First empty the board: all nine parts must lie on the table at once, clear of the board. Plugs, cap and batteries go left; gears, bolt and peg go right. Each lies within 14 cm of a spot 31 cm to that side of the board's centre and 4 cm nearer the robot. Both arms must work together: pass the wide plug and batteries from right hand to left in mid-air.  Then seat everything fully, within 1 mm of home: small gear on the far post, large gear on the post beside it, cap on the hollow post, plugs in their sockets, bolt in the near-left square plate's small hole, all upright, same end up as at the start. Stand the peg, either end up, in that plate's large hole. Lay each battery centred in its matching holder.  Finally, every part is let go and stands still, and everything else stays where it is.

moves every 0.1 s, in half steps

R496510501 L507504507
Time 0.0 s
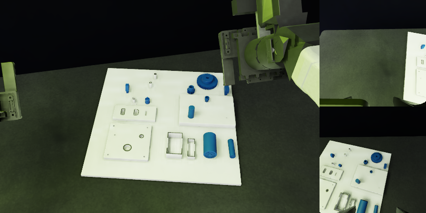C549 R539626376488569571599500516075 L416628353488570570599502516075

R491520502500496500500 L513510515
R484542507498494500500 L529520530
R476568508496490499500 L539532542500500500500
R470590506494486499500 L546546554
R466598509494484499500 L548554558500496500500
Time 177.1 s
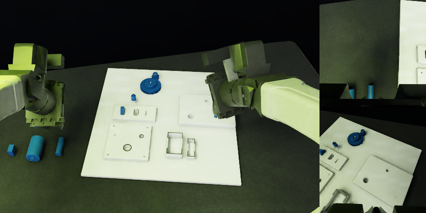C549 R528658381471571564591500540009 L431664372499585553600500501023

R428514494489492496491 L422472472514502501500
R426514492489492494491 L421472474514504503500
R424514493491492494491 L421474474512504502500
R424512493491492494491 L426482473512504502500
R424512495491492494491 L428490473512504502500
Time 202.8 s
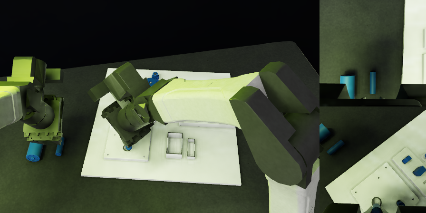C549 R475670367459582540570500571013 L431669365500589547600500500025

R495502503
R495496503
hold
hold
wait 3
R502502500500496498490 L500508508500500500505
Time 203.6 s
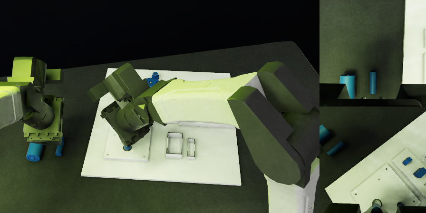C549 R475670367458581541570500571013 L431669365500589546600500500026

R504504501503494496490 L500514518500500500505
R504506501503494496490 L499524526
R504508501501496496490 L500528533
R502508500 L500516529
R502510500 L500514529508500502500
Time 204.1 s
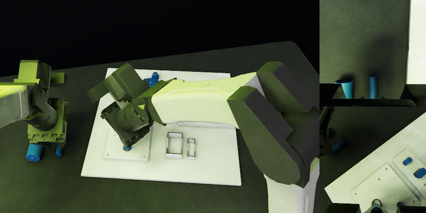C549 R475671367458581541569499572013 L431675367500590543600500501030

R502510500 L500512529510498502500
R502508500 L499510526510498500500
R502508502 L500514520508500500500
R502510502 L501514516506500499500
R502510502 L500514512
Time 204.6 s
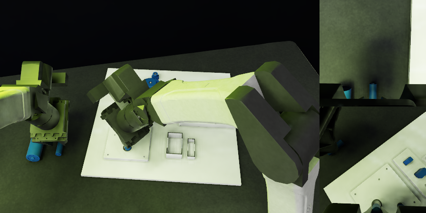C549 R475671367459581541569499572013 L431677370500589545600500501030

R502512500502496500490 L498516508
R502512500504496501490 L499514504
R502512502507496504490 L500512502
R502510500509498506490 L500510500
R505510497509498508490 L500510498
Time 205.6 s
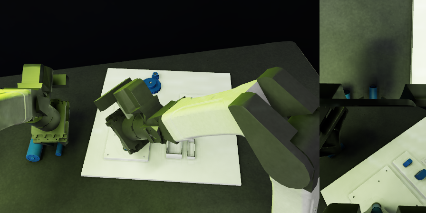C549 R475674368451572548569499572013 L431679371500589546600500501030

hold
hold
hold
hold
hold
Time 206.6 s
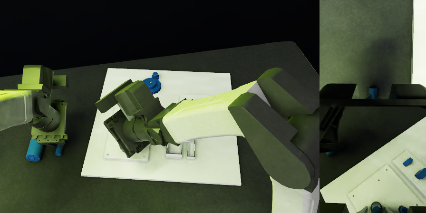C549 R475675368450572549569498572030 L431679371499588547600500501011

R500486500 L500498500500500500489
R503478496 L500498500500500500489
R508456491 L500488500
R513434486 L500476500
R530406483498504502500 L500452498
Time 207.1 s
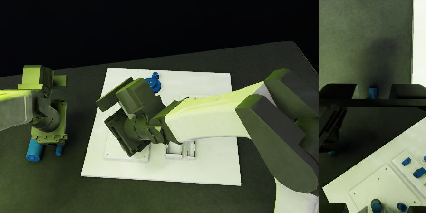C549 R476671366451572549569498573030 L431679371499589546600500501011

R544388486498510502500 L500426498
R564406498496518499500 L502402500
R582432508492524498500 L505386507
R597462515489530496500 L507384505
R603484514487532495500 L527402497500500500490
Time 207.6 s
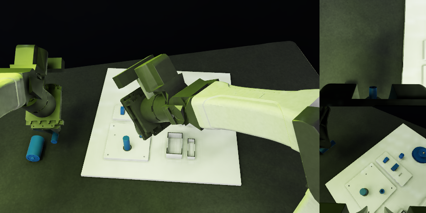C549 R487657368455572553576499565030 L431665372499588547600500501011

R602490512489530496500 L551420488
R602492512490530498500 L571432483494504499490
R575496503490522498500 L553448482
R573498504490522498500 L552460486
R576498505490524498500 L559470489498498502490
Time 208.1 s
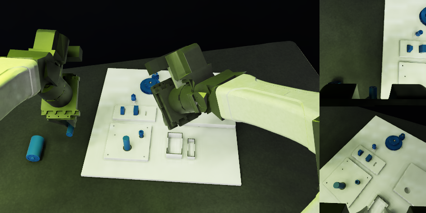C549 R503657373465574557585500552030 L443659371502590544600499498011

R590496508490528498500 L573474492498498502490
R573494502492524498500 L562474498
R569494501494522501500 L563484500498498500490
R575496503492524500500 L562494498496496501490
R588498507492528500500 L572498498494496501490
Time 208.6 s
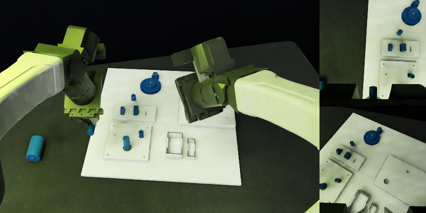C549 R517657377474576560592500539030 L457657370503590543600498496011

R571496504492524500500 L558494497
R567494503494522501500 L562492496
R569492503494522501500 L564490498498496502490
R582490510494526501500 L573492500496496501490
R568490507494522499500 L559492499
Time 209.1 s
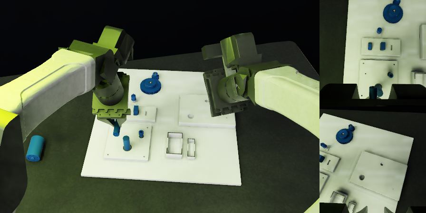C549 R533658380485578561597501523030 L472657369505591541600497495011

R564488508494520501500 L560494496
R566484515494520501500 L560494494495498503490
R581484522496524501500 L574494498
R566488519496520499500 L558494497
R562494514494520499500 L561494492496498501490
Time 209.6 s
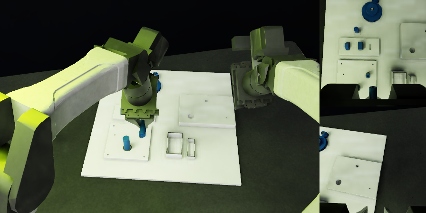C549 R546657383494579561600501508030 L486658368506592539600497493011

R566496515492520498500 L561496492493498503490
R583494523492526498500 L573494500
R568492516494520499500 L554496496
R557492511494518499500 L558498487495500503490
R553492509494516499500 L560500487493500503490
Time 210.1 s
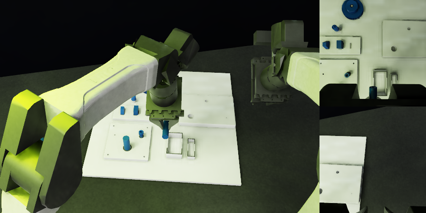C549 R558657387502580560600501496030 L500658368507593537600496492011

R560494514492518498500 L575500494493498503490
R558494514494518499500 L571520494493498505490
R546494507494514499500 L558536485491500506490
R530494502494510499500 L536546481488500508490
R524494501494508499500 L521538486490498508490
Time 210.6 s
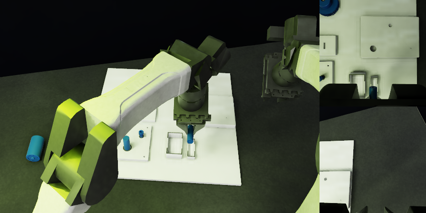C549 R565657389506581558599501488030 L513664368507594533600496491011

R520494502496508499500 L509530494493498507490
R516494499496506499500 L502522498497498505490
R513494498496506499500 L500518498
R513494498496506499500 L500518498
R513494498496506499500 L500522498499500504490
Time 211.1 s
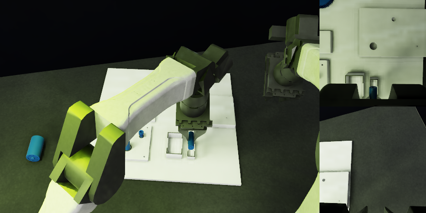C549 R566657390506582557599501487030 L514669367504595530600498492011

R513492498496506499500 L502522498
R510494500 L505514503
R507498497 L506518501500500502490
R501502496 L504520501
R499504496 L504518501
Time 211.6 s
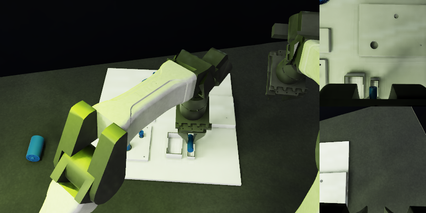C549 R568656389508582556599500485030 L513671367503595530600499492011

L506514501
L504510501
L504510501
L504510501
L504510501
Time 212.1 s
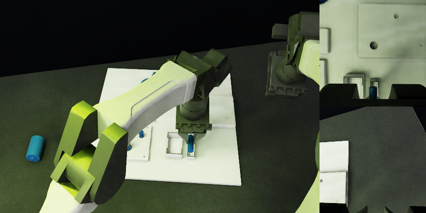C549 R568656389508583556599500485030 L514672367504595530600499492011

L502508500
L502504500
hold
L502496502
L502494502
L502496502
L502496502
L502496502
L502496502
L502496502
L502496502
L504498501
L504500501
L504504501
L504506503
L503508507
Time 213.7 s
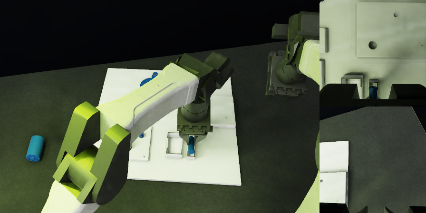C549 R568656389508583556599500485030 L514673367503595530600499492011

L502512509
L500512510
L498512510
L496508509
L495506507
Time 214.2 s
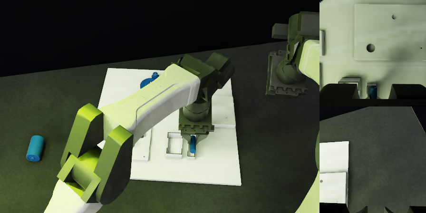C549 R568656390508582556599500485030 L515674369503595530600499492011

L496506507
L497508505
L497510505
L497512505
L497514504
L497516504
L498518502
L498520502
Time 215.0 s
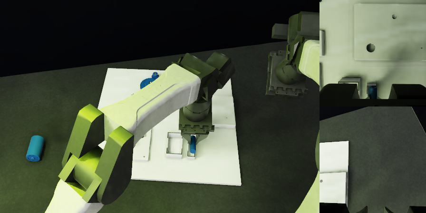C549 R568656389508582556599500485030 L515674368503595530600500492011

L498520502
L499514504
L501508504
L501504506
L501504506
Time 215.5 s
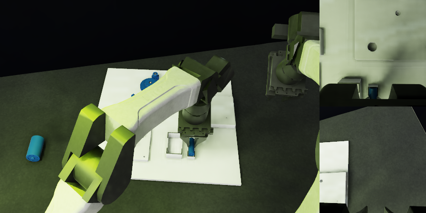C549 R568656389508583556599500485030 L515676368502596529600501492011

L501502504
L503500505
L503500505
L503500505
L503500505
L501500504
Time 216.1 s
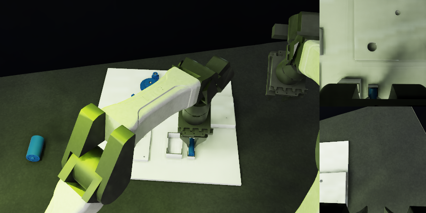C549 R568656389508583556599500485030 L515676368502596529600501492011

L501500504
L501500504
L501498504
L501500504
L501500504502500500514
L504500503502500500511
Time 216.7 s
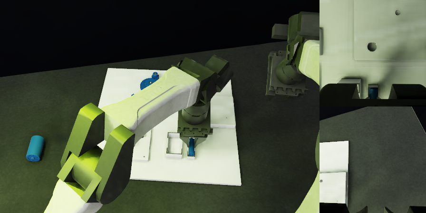C549 R568656389508583556599500485030 L515676369503595530600499492019

L504500503502500500511
L495500493
L496500491
L496502489495500503500
L496502489495500503500
L496500489495500503500
L494500489495500503500
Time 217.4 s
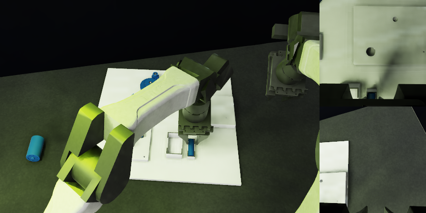C549 R568656389508583556599500485030 L515676370504595532600499492022

L494490489
L494480489
L494456487500500500500
L495438485500500498500
L480412476503498496500
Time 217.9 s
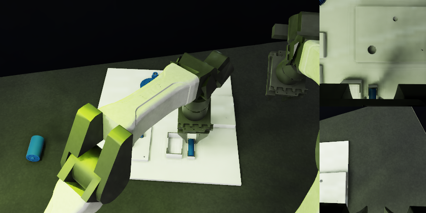C549 R568656389508583556599500485030 L514673369503595530600500492022

L472378476507498493500
L447378479510498492500
L425398485510498492500
L409434488507498495500
L432466503507498497500
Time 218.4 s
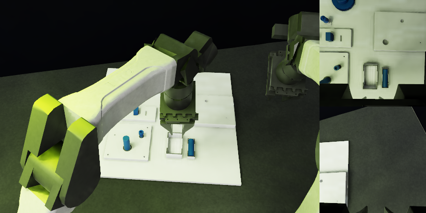C549 R568656389508583556599500485030 L503658364504595532600498494022

L437482510507500497500
L437484508509502498500
L422480501509504498500
L440470504509504496500
L436464512513502494500
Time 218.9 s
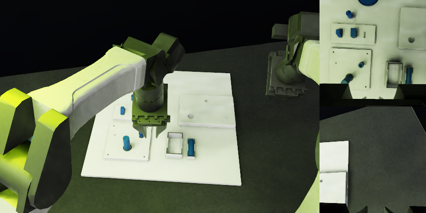C549 R568656389508583556599500485030 L489659364502595531600499497022

L433470511513502494500
L418478502511504498500
L436478504509504498500
L435476508511504498500
L434478505511504498500
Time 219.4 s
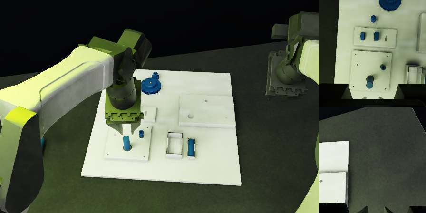C549 R568656389508583556599500485030 L475658365501595532600499498022

L419480498508504500500
L437480500508504500500
L432480503510504500500
L431482501510504500500
L419482496508504500500
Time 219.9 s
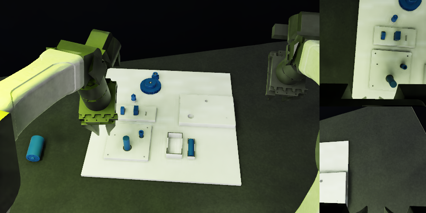C549 R568656389508583556599500485030 L461658364500595533600500500022

L435480499508504500500
L433480501510504500500
L431484499510506500500
L420486494508506500500
L435484497508504502500
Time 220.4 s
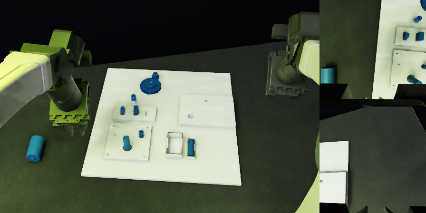C549 R568656389508583556599500485030 L446658364500594533600500502022

L433484499508504502500
L431486497508506502500
L420488492508506502500
L434488493508504502500
L436496495508506502500
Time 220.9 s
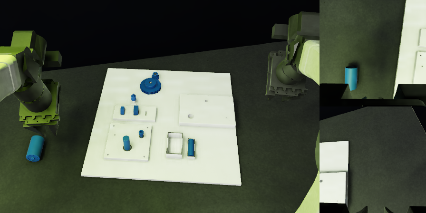C549 R568656389508583556599500485030 L431659364499594534600500504022

L444504497508508502500
L445508497508508502500
L447506498508506502500
L457508500508504502500
L471512500508506502500
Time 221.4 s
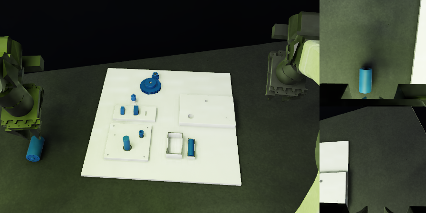C549 R568656389508583556599500485030 L421662364499594535600500503022

L482514498506506501500
L484514499506506501500
L484512501505504503500
L484512499505504503500
L488510498
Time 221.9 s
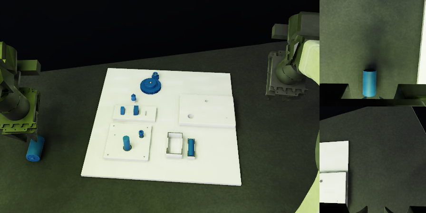C549 R568656389508583556599500485030 L419664364499593536600500502022

L488512498
L486512497
L488510498
L491510496
L495508495
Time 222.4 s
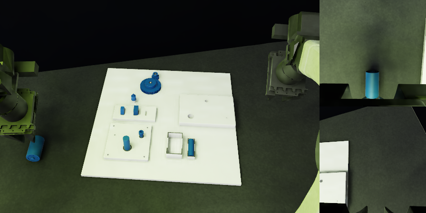C549 R568656389508583556599500485030 L417665364499593537600501502022

L497508493
L497508493
L498508491
L497506493
L496500497
